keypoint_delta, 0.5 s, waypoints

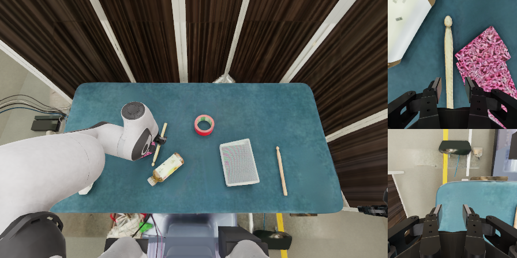R 649 698 -48, 0 100 0, -100 0 0, 33. L -176 797 238, 0 100 0, -98 0 21, 36. Camera 868, 1 93 36, 100 -1 0

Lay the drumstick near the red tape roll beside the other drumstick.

R500500500499501499499500499 L510516507497501501505501498
